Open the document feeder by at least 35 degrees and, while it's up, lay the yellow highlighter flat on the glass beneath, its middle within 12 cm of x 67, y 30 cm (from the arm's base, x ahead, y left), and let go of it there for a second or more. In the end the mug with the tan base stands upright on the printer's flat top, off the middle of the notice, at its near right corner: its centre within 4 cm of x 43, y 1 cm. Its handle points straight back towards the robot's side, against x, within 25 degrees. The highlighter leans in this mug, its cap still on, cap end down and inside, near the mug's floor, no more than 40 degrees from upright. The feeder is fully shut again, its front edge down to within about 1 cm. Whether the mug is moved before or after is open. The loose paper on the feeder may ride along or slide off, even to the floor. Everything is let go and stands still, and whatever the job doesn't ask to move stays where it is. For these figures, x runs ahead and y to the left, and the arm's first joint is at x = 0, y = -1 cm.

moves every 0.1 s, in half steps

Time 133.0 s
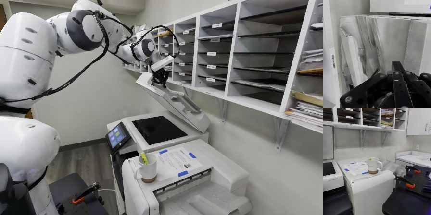C519 R505550504536591519419541458002e431484382

R504504524
R504500524501502494499
R504498524501502494499
R505498521501502494499
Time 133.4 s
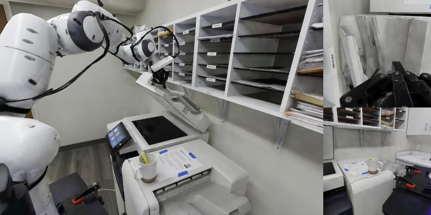C519 R505551505537591519419542459002e431485383

R505500519
R504502514
R503500508
hold
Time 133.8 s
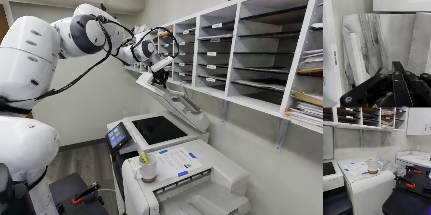C519 R506551508539590520420544459002e432487385

hold
R499498496
R497498494
R497500494
R497500494
R497500494
R497500494
R497500494
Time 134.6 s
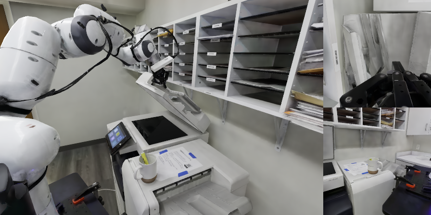C519 R506551508539590520420544459002e432487385

R497500494
R497498496
R497498496
R499498496
R499498496
R499498496
R499498496
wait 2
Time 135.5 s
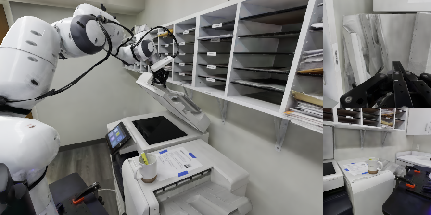C519 R506550508539590519420544459002e431487385

hold
R500502498
R500502498
R495506497
R491510495
R482518490
R476524487500500502499
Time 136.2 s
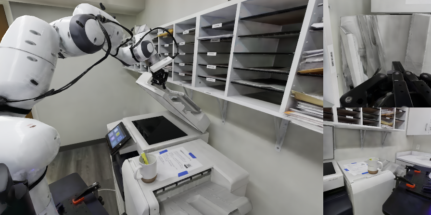C519 R504552506538591518419542459002e431486384

R470530486
R468532487
R461540483502498502499
R448556477501498506499
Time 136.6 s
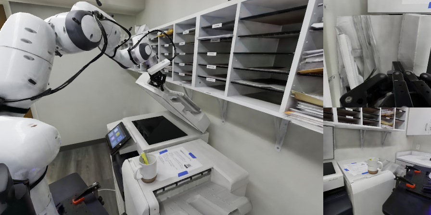C519 R501556505539590518419543459001e429484383

R435576469499500508499
R426588464498500510499
R428586466498500510499
R433590468498498510499
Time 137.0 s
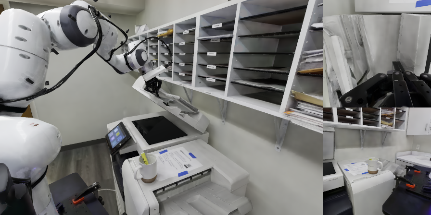C519 R493565501535592517418539458001e427481381

R435590469498498510499
R439588471498498510499
R439592471498500510499
R441594470498500510499
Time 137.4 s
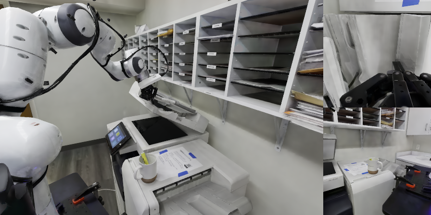C519 R485577497532594515417535457001e425480380

R443590472499500510499
R448594475499500510499
R448596477499500510499
R453594481499500510499
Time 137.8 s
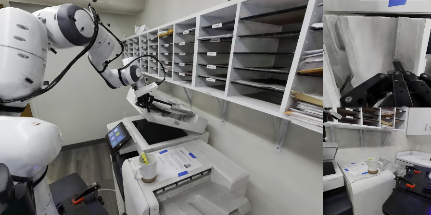C519 R479589492529595513416531456001e425481380

R456600486499500510499
R456604492500502512499
R461604496500502512499
R464608499500502512499
